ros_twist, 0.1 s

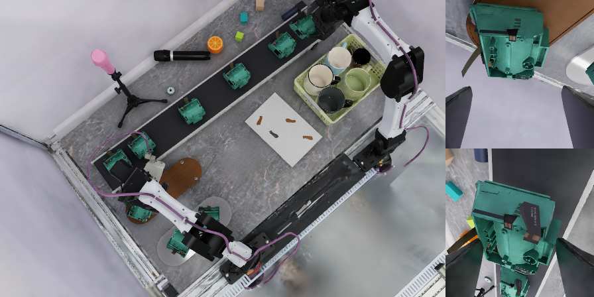R 488 -358 146, 42 -7 -91, -91 -8 -41, 70. L 353 471 109, 0 17 -99, -83 -55 -10, 83. Camera 138 300 1402, 15 -12 -98, -62 -78 0

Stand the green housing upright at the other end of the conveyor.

right_twist: {linear: {x: 0.014, y: -0.027, z: -0.095}, angular: {x: 0.21, y: 0.18, z: -0.17}}
right_gripper: {position: 0.045}
left_twist: {linear: {x: 0.000, y: 0.000, z: 0.000}, angular: {x: 0.00, y: 0.00, z: 0.00}}
left_gripper: {position: 0.083}
